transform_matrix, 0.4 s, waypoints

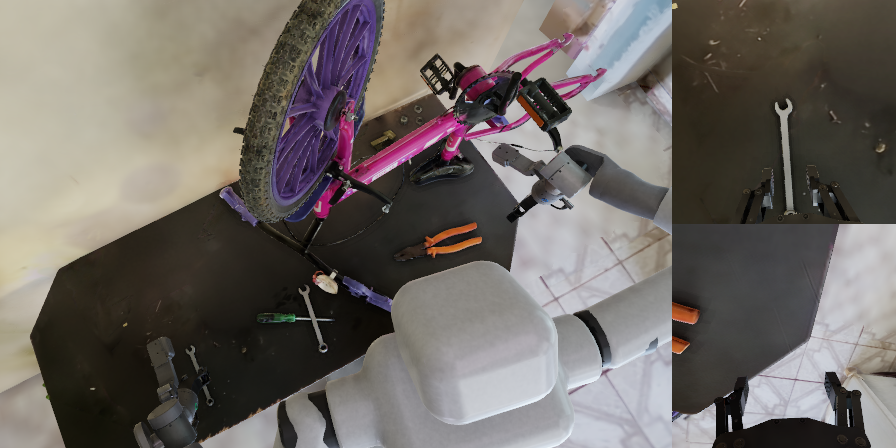R 317 -360 82, 11 -4 -99, 46 -88 9, 72. L 155 498 60, 40 6 -91, 18 -98 1, 32. Camera 36 151 1221, 31 -5 -95, -28 -96 -3
right matrix: 0.882 0.458 0.107 0.317 0.464 -0.885 -0.042 -0.360 0.076 0.087 -0.993 0.082; gripper: 0.072
left matrix: 0.898 0.181 0.400 0.155 0.171 -0.983 0.062 0.498 0.405 0.013 -0.914 0.060; gripper: 0.032

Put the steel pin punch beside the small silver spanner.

right matrix: 0.882 0.458 0.109 0.317 0.465 -0.885 -0.042 -0.360 0.077 0.088 -0.993 0.082
left matrix: 0.898 0.185 0.399 0.155 0.170 -0.983 0.073 0.498 0.405 0.002 -0.914 0.083; gripper: 0.056
